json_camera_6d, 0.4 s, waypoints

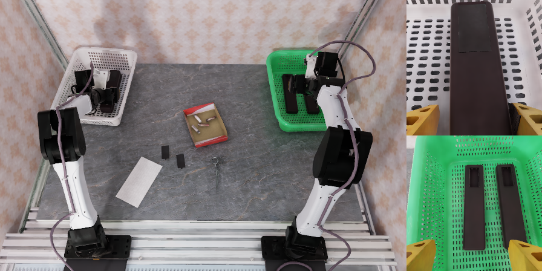R 359 -181 1041, 3 -20 98, 100 4 -2, 57. L -387 -177 1186, 9 -27 96, 99 10 -7, 58. Camera 981, 0 -49 -87
{"right": {"position": [0.359, -0.181, 1.041], "rotation": [0.035, -0.979, -0.201, 0.999, 0.040, -0.020], "gripper": 0.057}, "left": {"position": [-0.387, -0.177, 1.186], "rotation": [0.073, -0.958, -0.279, 0.993, 0.095, -0.069], "gripper": 0.058}}

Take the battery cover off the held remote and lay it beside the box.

{"right": {"position": [0.359, -0.181, 1.041], "rotation": [0.035, -0.979, -0.203, 0.999, 0.039, -0.020], "gripper": 0.056}, "left": {"position": [-0.388, -0.179, 1.185], "rotation": [0.077, -0.956, -0.282, 0.994, 0.095, -0.052], "gripper": 0.058}}
